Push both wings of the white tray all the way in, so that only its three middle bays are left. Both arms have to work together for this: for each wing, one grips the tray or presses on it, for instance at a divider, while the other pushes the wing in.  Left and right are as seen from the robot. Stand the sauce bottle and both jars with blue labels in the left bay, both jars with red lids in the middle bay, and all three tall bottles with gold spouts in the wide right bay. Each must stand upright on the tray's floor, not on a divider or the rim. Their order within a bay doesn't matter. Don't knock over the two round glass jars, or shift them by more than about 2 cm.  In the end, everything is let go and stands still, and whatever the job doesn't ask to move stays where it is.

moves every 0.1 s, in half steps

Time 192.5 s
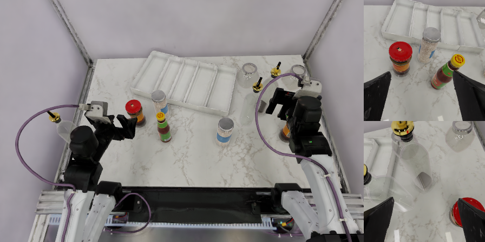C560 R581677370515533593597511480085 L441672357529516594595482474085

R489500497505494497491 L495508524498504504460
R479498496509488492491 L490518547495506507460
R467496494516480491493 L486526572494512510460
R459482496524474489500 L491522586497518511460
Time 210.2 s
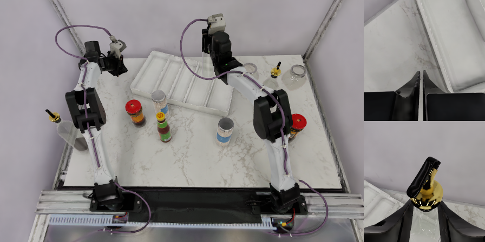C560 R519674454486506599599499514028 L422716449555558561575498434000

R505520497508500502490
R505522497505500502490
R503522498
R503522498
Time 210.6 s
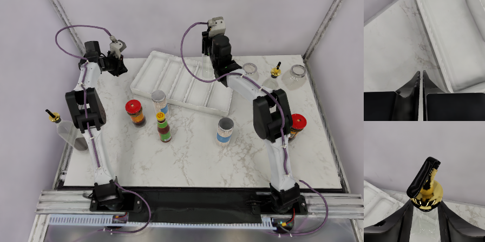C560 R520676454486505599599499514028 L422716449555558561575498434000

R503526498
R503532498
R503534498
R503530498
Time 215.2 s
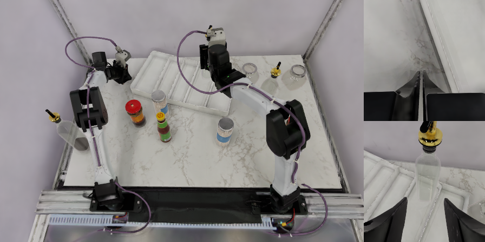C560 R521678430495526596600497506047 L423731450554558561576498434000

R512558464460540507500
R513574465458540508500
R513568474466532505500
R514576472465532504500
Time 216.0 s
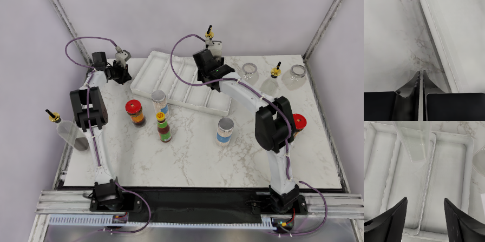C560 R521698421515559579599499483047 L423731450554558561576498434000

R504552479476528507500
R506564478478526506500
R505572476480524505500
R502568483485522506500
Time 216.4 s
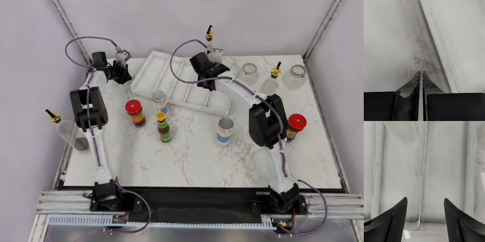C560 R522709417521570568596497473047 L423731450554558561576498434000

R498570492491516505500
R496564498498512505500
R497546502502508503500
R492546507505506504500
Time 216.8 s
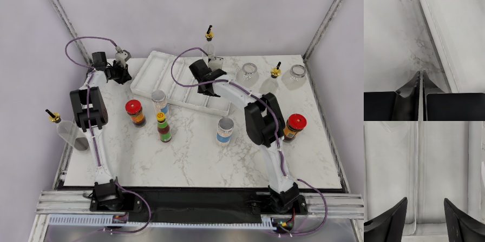C560 R523719415524574563595495469047 L423731450554558561576498434000

R489538513507504505500
R489540513507504505500
R489536513507504505500
R490530515507504505500
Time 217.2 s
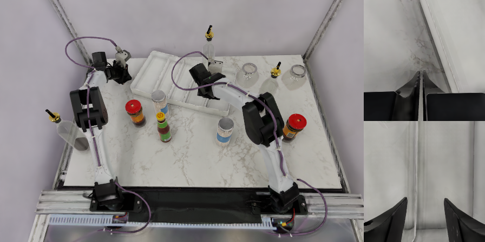C560 R523724415524573563595496469047 L423731450554558561576498434000

R489524513507504505500
R491522512507504505500
R493524511506504503500
R493528511506504503500
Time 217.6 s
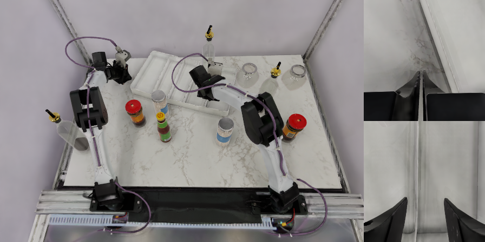C560 R523726415523573564595497469047 L423731450554558561576498434000

R493528511506504503500
R493522511505504502500
R494514510505504502500
R494506510506504503500
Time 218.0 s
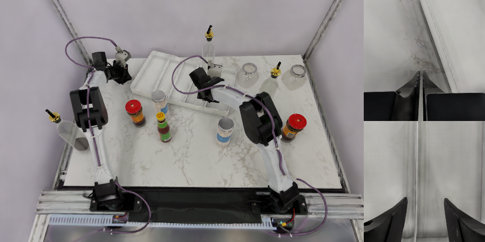C560 R523729415524573564595497469047 L423731450554558561576498434000

R493502511506504503500
R493502511506504503500
R493502508506504503500
R495502507505504502500
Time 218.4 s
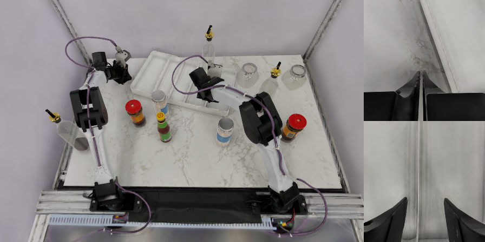C560 R522729416523573565595498468047 L423731450554558561576498434000

R497502506
hold
hold
R504496502
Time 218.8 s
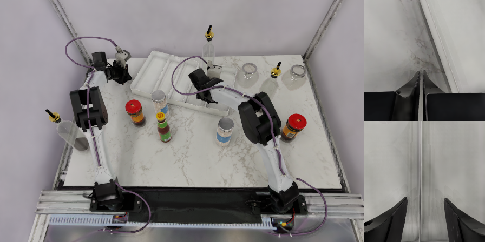C560 R522730416523573565595499468047 L423731450554558561576498434000

R504492502
R504492502
R501492502
R501494502
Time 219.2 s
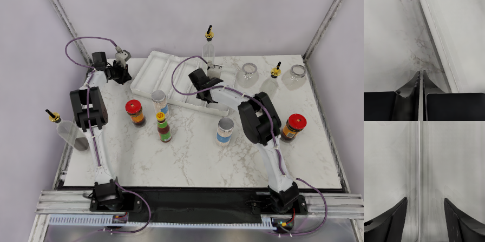C560 R522730416524572565594498467047 L423731450554558561576498434000

R498494501
R498494501
R498496501
R498496501
R498496501
R498496501
R498496501
R498496501
R500496500
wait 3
R500498500498500501460
R500498500498498501460
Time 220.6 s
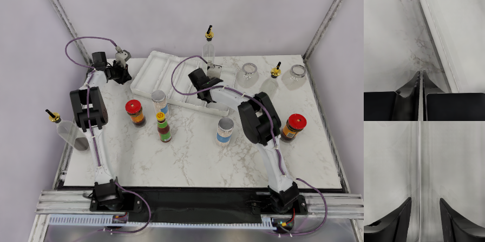C560 R521729417524572566594499467020 L423731450554558561576498434000

R500498500500500500465
R505502497499500498494
R508502498
R508502498
R507502496
R505502497 L506500499
R504502495 L510500497
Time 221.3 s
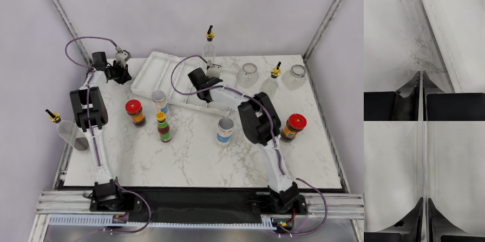C560 R521729417523572566594500467002 L424731450554558561576498434000

R504502495 L515500494
R504502495 L520494495
R504502495 L531488494500502500500
R502502496 L538480494
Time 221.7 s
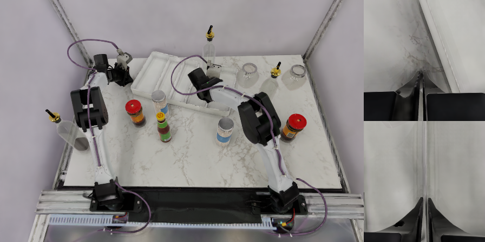C560 R521729417523572566594500467002 L425734448555558560575497434000

R499502498 L549482486498506497500
R497502499 L557486479496508493500
R496502500 L562488476492508491500
R494502501 L567490471491510489500
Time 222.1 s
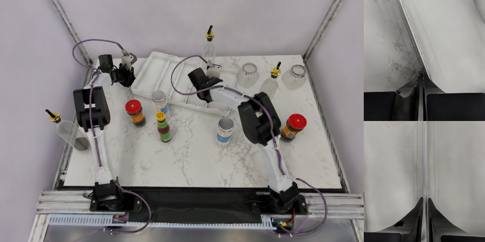C560 R521729417523572566594500467002 L431734446557558558574495433000

R495502503 L573490470492510491500
R495502503 L585492463492510491500
R495502503 L601490459492510491500
R495502503 L613490456492512493500
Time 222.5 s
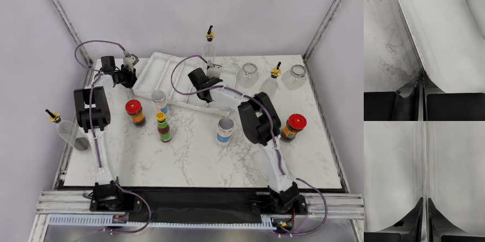C560 R521729417524572566594499467002 L434734444557558558574494433000

R493502504 L620490457493512492500
R491502505 L621490459493512492500
R490502506 L620490457493512492500
R488502507 L619490458493512492500
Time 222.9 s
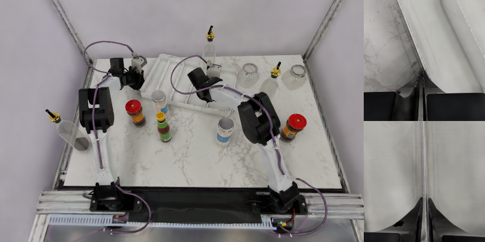C560 R522729416525572565594497467003 L444734441557559558574494433000

R488500507 L616490457496512493500
R490500506 L616488457496512493500
R490500506 L600488462495514491500
R488500507 L593490461492516491500
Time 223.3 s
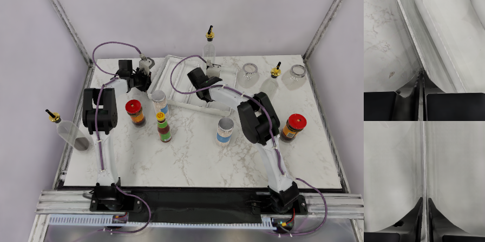C560 R522729417525572565594497467003 L452734438556559558574495433000

R485500506 L588490461491516489500
R483500507 L585490459491516489500
R483500507 L584490457491518489500
R487502505 L579490460491518489500
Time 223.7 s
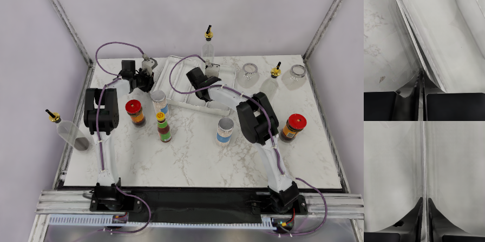C560 R520729417525572565594497467003 L455734437557559557574494433000

R488502502 L576492459491518489500
R488502502 L579492457489520488500
R486502503 L582494454488522486500
R484502504 L587494451487524485500
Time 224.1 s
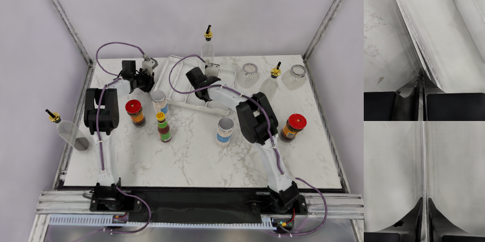C560 R520729417525572565594496467003 L455734437557559557574494433000

R482502505 L590494449487524485500
R482500505501500506498 L590494449487524485500
R482502505501500506498 L589494450487524485500
R482502505502500508498 L589496450487524485500
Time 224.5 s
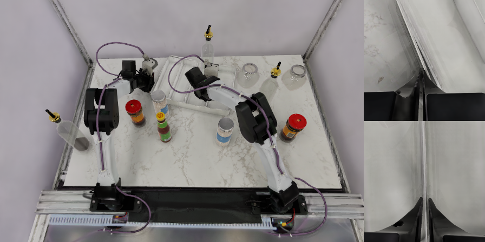C560 R520729417527572564594495467003 L455734437557559557574494433000

R482500505502500508498 L589494450487524485500
R482500505503500510498 L589494450488524486500
R482500505503500510498 L589494450488524486500
R482500505503500510498 L589494450488524486500
R482500505503500510498 L589496450488524486500
R496500500503500510498 L562496463492516491500
R509500495503500510498 L534498479498508497500
R513500495503500510498 L527498482501508497500
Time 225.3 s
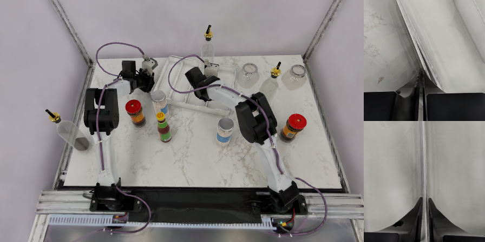C560 R520729417526572565594495467003 L455734437557558558574494433000

R523500492503500510498 L506498494504500502500
R532500487499500507498 L481500506508494509500
R529500486498500505540 L482500505505494509500
R526500485495500503540 L484500504502494508500
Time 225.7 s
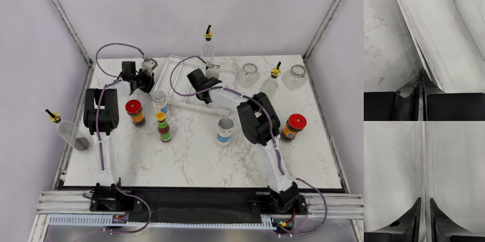C560 R521730417524570567595498468024 L455734437557557559574496433000

R524498486494500501537 L486500503502496508500
R519490494498500504506 L488500502502496508500
R519490494 L488500502502496508500
R519490494 L488500502502496508500
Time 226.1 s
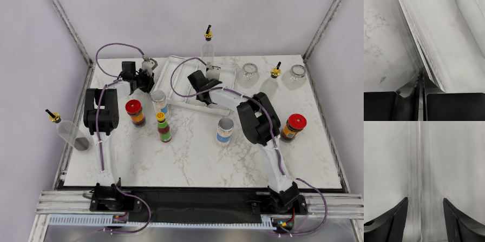C560 R522732416525571565595496468045 L455734438556557560575497433000

R516486496 L489500501501496506500
R507478501501500506500 L491500500
R498462501 L496480500
R496456500 L499458498
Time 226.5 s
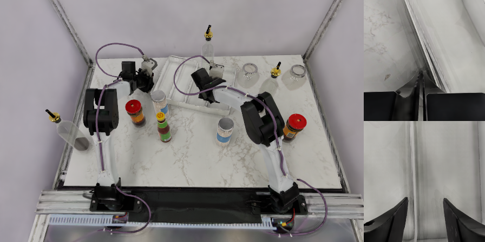C560 R524728416523572566595499468045 L453734438553559561576499435000

R496450498 L501434497
R498442497 L505410502
R502428499 L507388508
R507420496499498498500 L511374512505502497500
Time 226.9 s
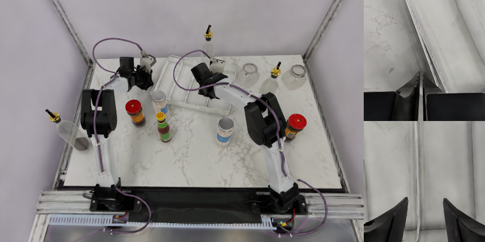C560 R524720416522571566595500468045 L453725437552560560576499436000

R532434487499488498500 L525392504500494500500
R554454478496480498500 L539416496493486504500
R578476472495472496500 L560448484483478507500
R583492476496466498500 L575468478477474508500
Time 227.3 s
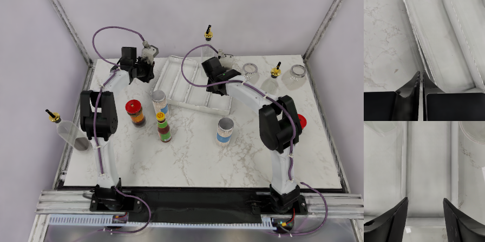C560 R533711412518572567597499475045 L457715436546564562580502440000

R550502490499470498500 L557478484482476505500
R543506494502466499460 L548484487481472506500
R539508496504462502460 L543492487479466507500
R531514494503468501467 L534490495483472503500
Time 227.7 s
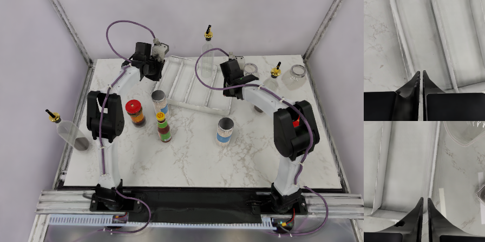C560 R544712407509574567599498488001 L465710434535570562586503449000

R544508496504468502500 L544506493480470505540
R547502501506464503500 L556532482471468505540
R541528495504466502500 L560548480467464507539
R536544498504470502500 L561554474467464507509
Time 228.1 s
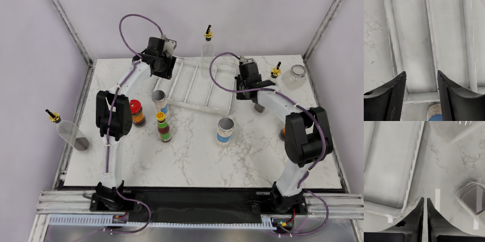C560 R555713405501574568600499500000 L474710433525576560591502459043

R508556509505478502500 L541572475472472504505
R489560513504484502500 L520582482480478502500
R482544517505488502500 L504576491486484499500
R484546521504492502500 L502574496490488499500
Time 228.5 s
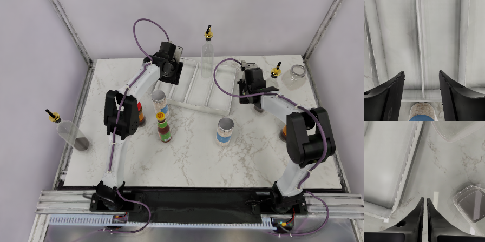C560 R556717404496572569600500507000 L478717428518582554594502466045

R487556514 L507566508495492496500
R490564510 L508564509498494497500
R492564507 L510560510498496497500
R492556507 L511554512500496496500
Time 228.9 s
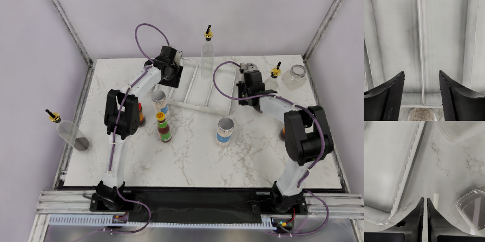C560 R555721405494571570600500508000 L477722428517583554595502468045

R491550508 L511550512499496494500
R492550507 L509548511499496494500
R492552507 L510548510497496495500
R493554504 L511550507497496495500
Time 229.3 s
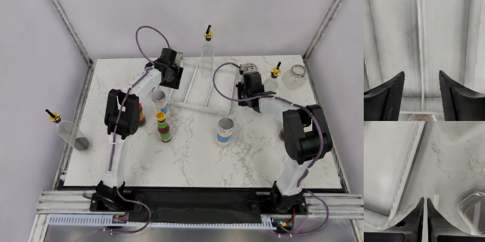C560 R555723405494571571600500508000 L477725429517582555595502468045

R493550504 L511548507497496495500
R492546502 L508542507497496495500
R493540504 L508536507
R494540501 L508532507
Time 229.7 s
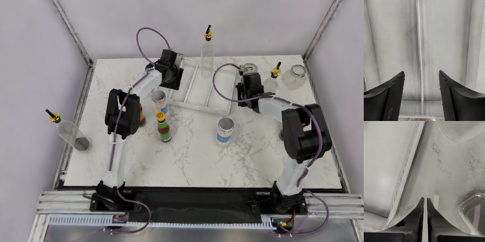C560 R555724406494570571600500508000 L477726429517582555595502468045

R494540501 L510532506
R494540501 L509532504
R495536498 L509528504
R495524498 L506518503
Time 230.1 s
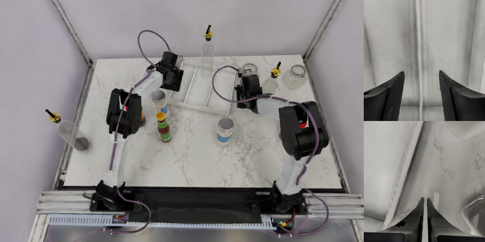C560 R555729405494573569600500508000 L478731429516583554595501470045

R496506500 L506504503
R496496505 L505492504
R498496504 L505490504
R498496501 L502490503
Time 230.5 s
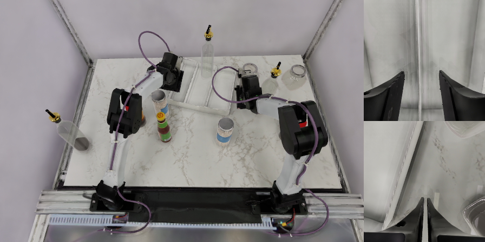C560 R555730406494572569600501508000 L478732429517583553595500470045

L504490502
L503492501
L503492501
L501492502
L501492502
L499492503
L501492502
L499492503
L501492502
L501492502
L501494502
L500494500
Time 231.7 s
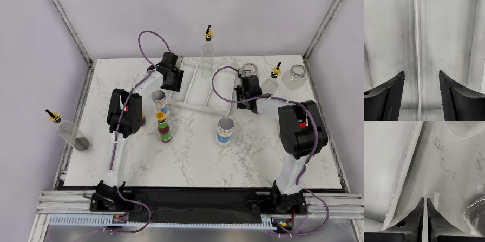C560 R555730406494572569600501508000 L478731429517583554595500470045

L500496500
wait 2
L498496501501500502460
L498498501501500502460
L498498501500500500466
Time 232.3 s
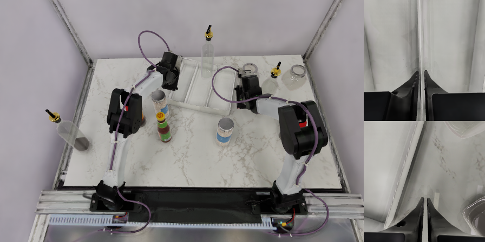C560 R555730406494572569600501508000 L478731430516582554596500471003

L502498499
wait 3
R489500504
R477504508
R460502514502498503500
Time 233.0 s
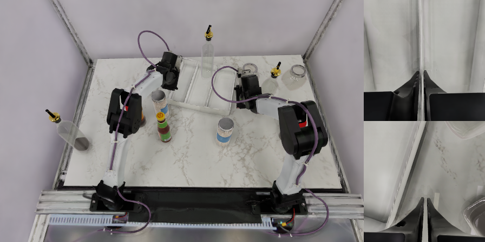C560 R553729406493572569600501509000 L478731430517582554596500471002

R444502515504496507500 L503498498
R439508514503494510500 L505498497
R439508514502494512500 L508498498
R436504520504496511500 L508498498
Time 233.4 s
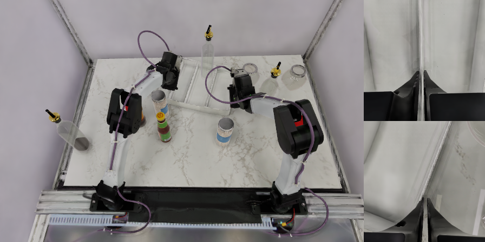C560 R547729407490571569599502512000 L478731430517583554596500471002

R430500526504496511500 L508498498
R415498528504496511500 L507498496
R403498527505494513500 L508498498
R396498524505494513500 L508498498
